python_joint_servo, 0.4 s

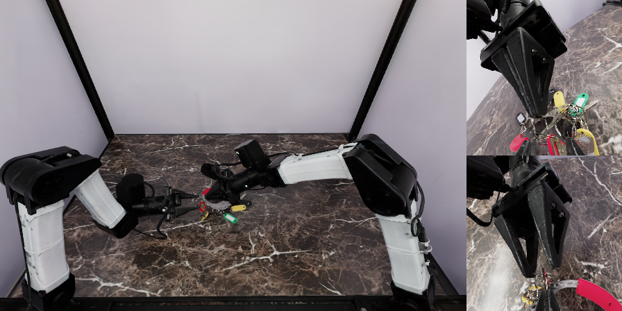R joints 50 122 82 0 -40 -25, 290 72 95, -7 86 -50, 100 4 -6, 2. L joints -25 113 27 74 53 42, 281 117 78, 19 -97 -13, -84 -10 -53, 28. Camera -171 2 656, 76 0 -65, -1 -100 0
right.servo_j([0.876, 2.129, 1.428, -0.005, -0.690, -0.428])
right.gripper.move(0.002)
left.servo_j([-0.442, 1.976, 0.479, 1.286, 0.918, 0.740])
left.gripper.move(0.028)

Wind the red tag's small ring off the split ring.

right.gripper.move(0.000)
left.servo_j([-0.427, 2.081, 0.572, 1.339, 1.053, 0.705])
